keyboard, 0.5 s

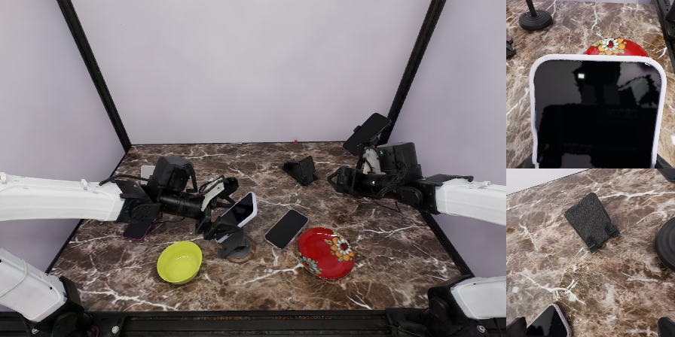R 257 490 512, -35 58 73, 92 37 15, 95. L -58 489 390, 85 51 13, 16 -1 -99, 77. Camera 635, -1 65 76, 100 2 0

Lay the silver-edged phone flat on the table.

L> f1 s1 x41
